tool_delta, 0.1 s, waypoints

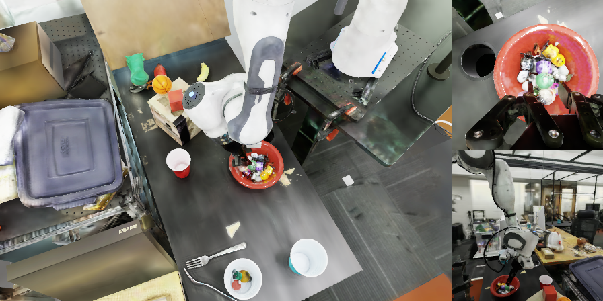R 70 865 429, 43 90 0, -3 1 -100, 40. Camera 945, 0 89 46, 100 0 0

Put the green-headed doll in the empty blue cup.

R494501499498500500499
